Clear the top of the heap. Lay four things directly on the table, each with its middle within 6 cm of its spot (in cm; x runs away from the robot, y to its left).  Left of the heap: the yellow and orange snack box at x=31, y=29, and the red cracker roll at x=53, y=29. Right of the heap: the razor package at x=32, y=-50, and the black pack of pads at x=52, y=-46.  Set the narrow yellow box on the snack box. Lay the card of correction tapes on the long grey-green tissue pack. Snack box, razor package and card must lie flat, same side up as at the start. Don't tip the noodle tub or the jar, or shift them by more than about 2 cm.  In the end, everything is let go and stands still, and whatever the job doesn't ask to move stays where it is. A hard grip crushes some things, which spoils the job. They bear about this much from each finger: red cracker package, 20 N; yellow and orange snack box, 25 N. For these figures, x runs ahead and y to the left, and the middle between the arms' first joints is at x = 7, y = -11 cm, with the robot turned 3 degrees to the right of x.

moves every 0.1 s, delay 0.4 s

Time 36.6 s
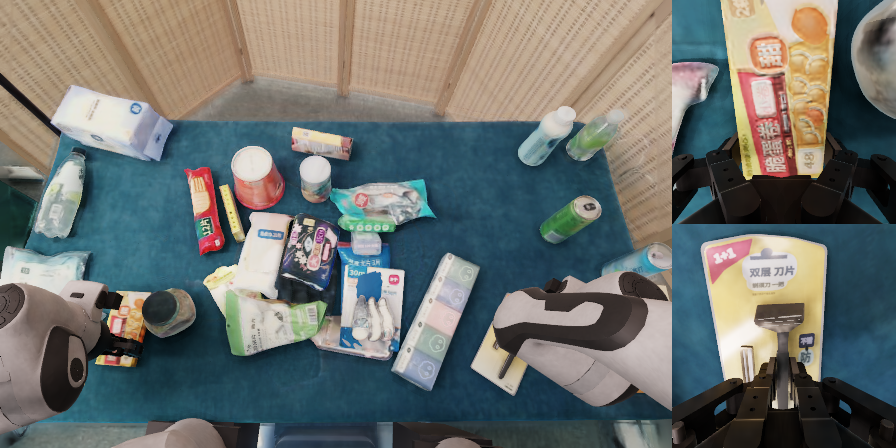C568 R592709264492599488582500443011e567547226 L391712264500600492599499489068e416548234

hold
hold
hold
R499500500500500500520 L501499500500500500513
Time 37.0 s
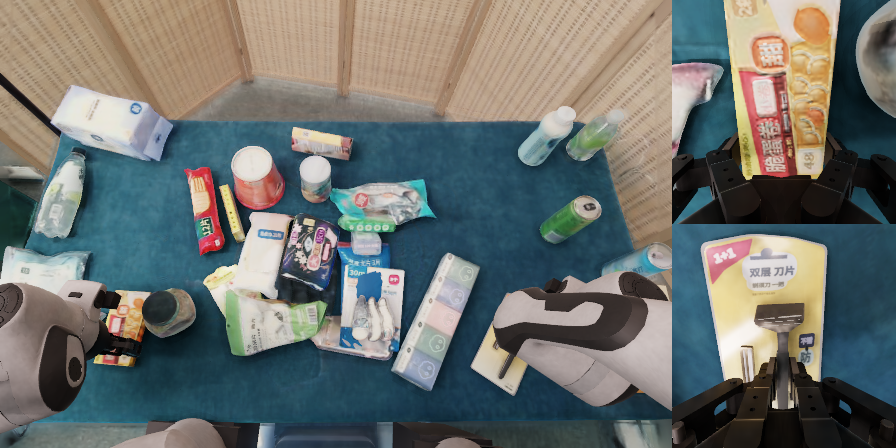C568 R592709264492599488582500443011e567547226 L390712264499600492599500489068e415548234

R499500500500500500520 L501499500500500500513
R499500500500500500520 L501499500500500500512
R499500500500500500508
hold
hold
